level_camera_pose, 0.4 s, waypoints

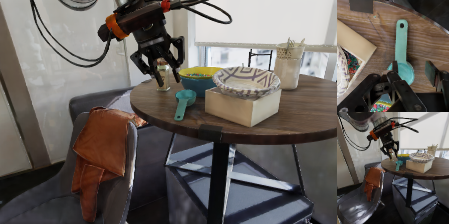R -5 117 510, 31 94 11, -92 26 30, 46. Camera 209, -2 37 93, 100 5 0
R499529377531594511408526530046

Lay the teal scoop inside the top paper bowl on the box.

R501529379532594513409527530046
